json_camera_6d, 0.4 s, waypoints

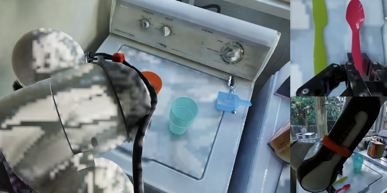R -156 79 917, 40 65 64, -44 75 -49, 21. Camera 839, 3 -54 -84
{"arm": {"position": [-0.156, 0.079, 0.917], "rotation": [0.807, 0.088, -0.584, -0.438, 0.751, -0.493], "gripper": 0.021}}

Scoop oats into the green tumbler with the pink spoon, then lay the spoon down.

{"arm": {"position": [-0.155, 0.080, 0.915], "rotation": [0.809, 0.089, -0.581, -0.437, 0.752, -0.494], "gripper": 0.000}}
